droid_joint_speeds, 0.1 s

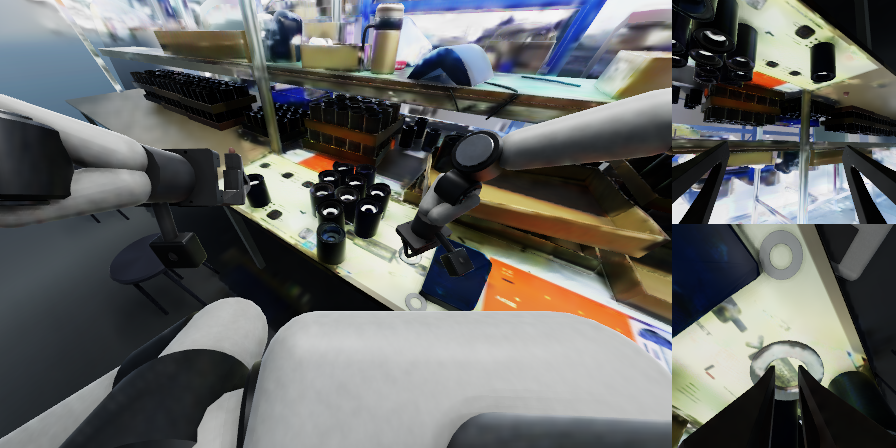R joints -102 51 -104 -113 -48 -49 -32, 335 -126 150, 4 2 -100, -41 91 0, 18. L joints 41 72 119 -141 19 -67 -84, 322 253 361, 78 2 -63, -2 100 0, 89. Torso joints 560. Base. Camera 62 58 537, 69 1 -72, 0 -100 -1

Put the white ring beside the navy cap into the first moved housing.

[-0.03, -0.11, 0.12, -0.04, 0.14, 0.19, -0.09, 0.69, 0.00, 0.00, 0.00, 0.00, 0.00, 0.00, 0.00, 0.01, 0.000, 0.000, 0.000, 0.00]
